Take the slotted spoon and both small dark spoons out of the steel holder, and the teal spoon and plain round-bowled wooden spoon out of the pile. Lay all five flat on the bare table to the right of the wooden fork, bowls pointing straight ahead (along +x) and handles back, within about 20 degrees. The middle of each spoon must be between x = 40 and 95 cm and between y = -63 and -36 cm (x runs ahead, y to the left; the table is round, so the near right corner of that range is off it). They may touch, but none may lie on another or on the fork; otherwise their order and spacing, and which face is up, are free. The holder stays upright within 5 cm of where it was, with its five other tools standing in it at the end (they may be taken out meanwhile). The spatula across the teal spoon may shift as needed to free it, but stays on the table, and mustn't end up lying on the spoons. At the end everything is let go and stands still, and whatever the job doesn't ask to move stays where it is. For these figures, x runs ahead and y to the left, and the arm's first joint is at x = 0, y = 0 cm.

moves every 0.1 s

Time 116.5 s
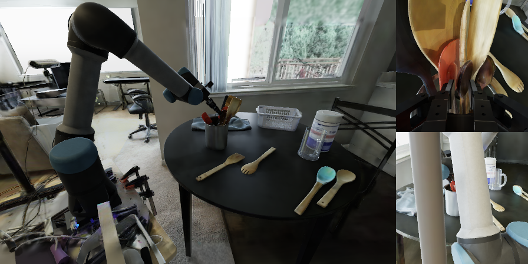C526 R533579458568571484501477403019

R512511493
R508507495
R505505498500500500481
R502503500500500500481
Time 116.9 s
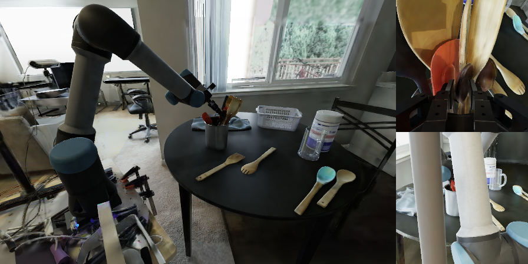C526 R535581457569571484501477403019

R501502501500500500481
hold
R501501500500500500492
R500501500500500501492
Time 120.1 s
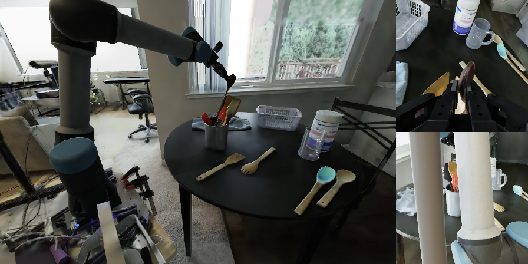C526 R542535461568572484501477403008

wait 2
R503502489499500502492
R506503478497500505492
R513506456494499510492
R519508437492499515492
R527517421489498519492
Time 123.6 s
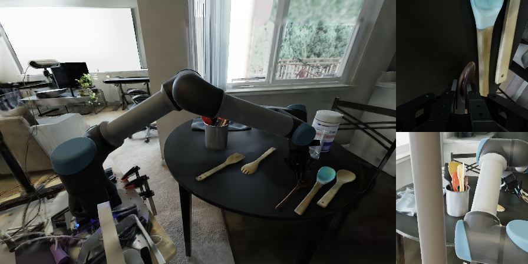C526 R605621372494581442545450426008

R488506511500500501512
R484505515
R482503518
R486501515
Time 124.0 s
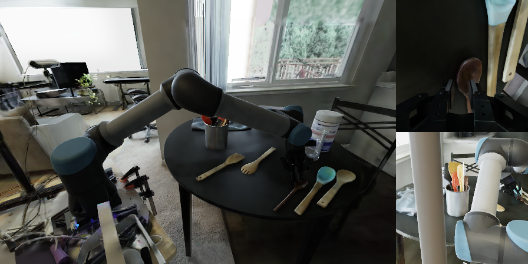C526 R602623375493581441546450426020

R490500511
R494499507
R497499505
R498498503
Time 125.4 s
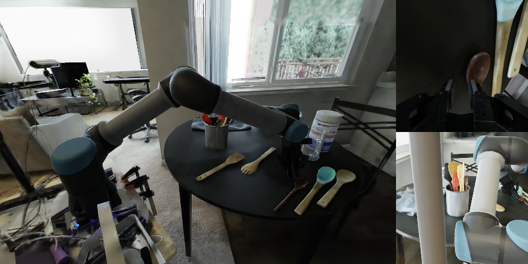C526 R600621378493581442546451426020

R492446524504499498500
R472439529514496494500
R454436532523494491500
R438438533531491488500
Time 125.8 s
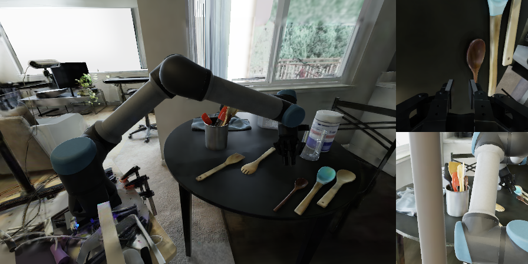C526 R594607385498586450546456423020

R427439534536490486500
R420441533538489485500
R417441533540489484500
R415442533540488483500
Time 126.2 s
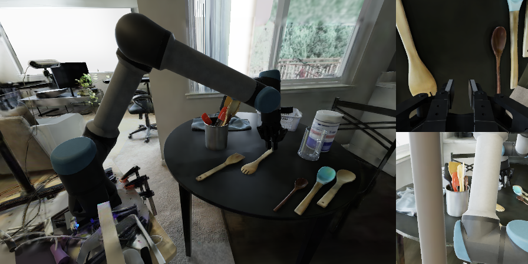C526 R576593393512597479549476416020

R415442534541488483500
R417444539543488482500
R420446544544488482500
R425453555540489483500
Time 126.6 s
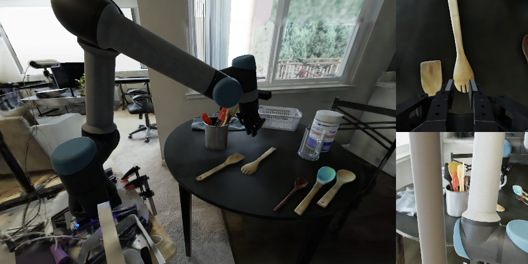C526 R556579403526595516555499416020

R430459564535490485500
R442470573529492488500
R452480579525493490500
R464488575520494492500
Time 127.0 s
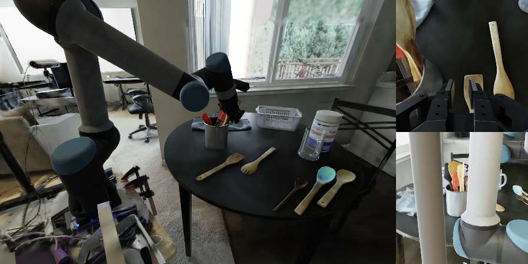C526 R542572417534585540561512422020

R472493570517495493500
R480496556513496495500
R485499544510497496500
R491501529506498498500
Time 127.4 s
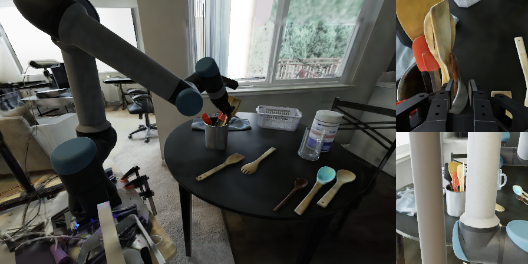C526 R536569434537576553565519427020

R495502518504499499500
R498503509
R499503505
R500503502
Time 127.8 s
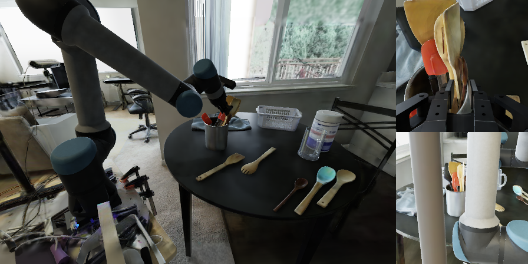C526 R535569438537575555566521428020

R500503501
R501503500
R501502500
hold
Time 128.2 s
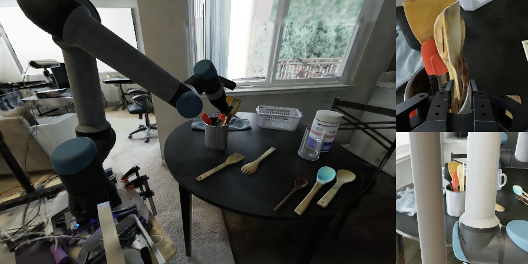C526 R535570438537575555566521428020

hold
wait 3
R506508503
R512516507501499499500
R516523511
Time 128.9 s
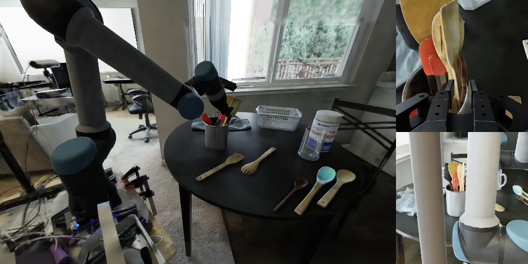C526 R536572438537575555566521428020

R518527514
R517527516
R516526517
R514524517
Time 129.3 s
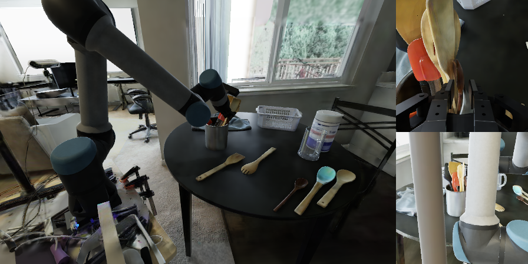C526 R540578442537574556566521428020

R512522516
R508516512
R505510508
R502505506500500500480
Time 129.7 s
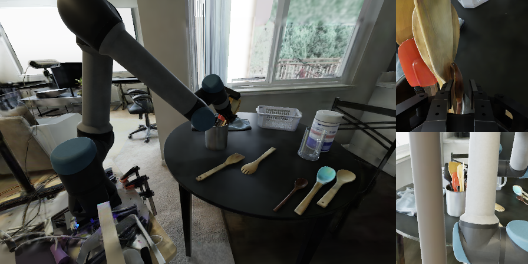C526 R542582445537574556567522428020

R500502505500500500480
R499500504500500500480
R499500503
R499500502500500500491
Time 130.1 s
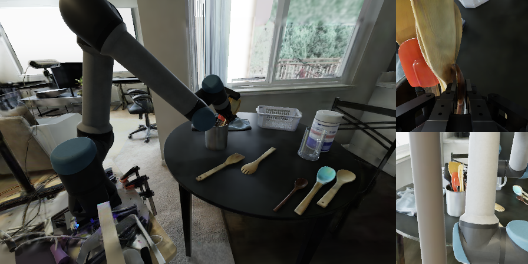C526 R542583446536574556567522429009

R500500501500500500491
R500500500500500500491
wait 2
R503489500
R505478501
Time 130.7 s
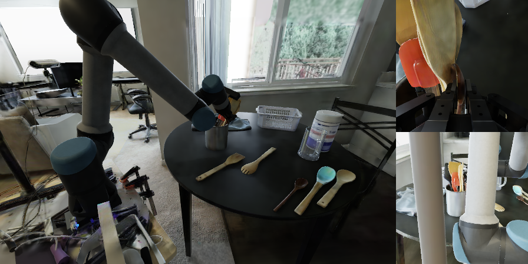C526 R542582446536574556567522429009

R508463501
R509450501
R510438500
R510430499
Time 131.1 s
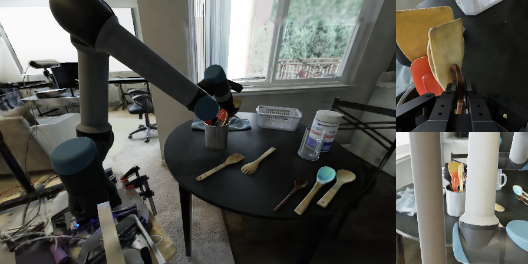C526 R544574446536574556566522429009

R509420498
R509412497
R507415496
R506419496
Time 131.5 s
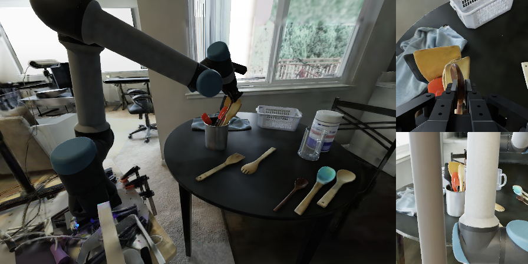C526 R547554446536574556566522429009

R504434497
R503447497
R502464498
R501476498
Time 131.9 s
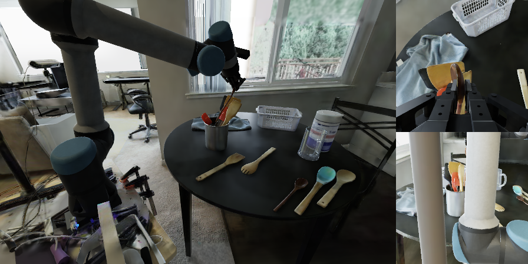C526 R548541446536574556566522429009

R500486498
R500491498
R500494499
R500495499
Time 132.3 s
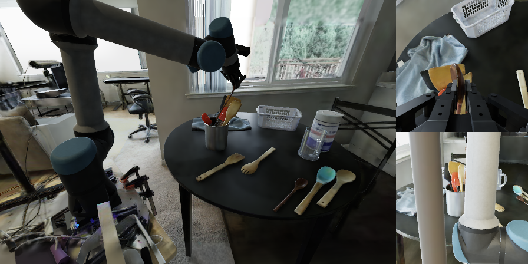C526 R548539446536574556566522429009

R500496499
R500498499
hold
hold
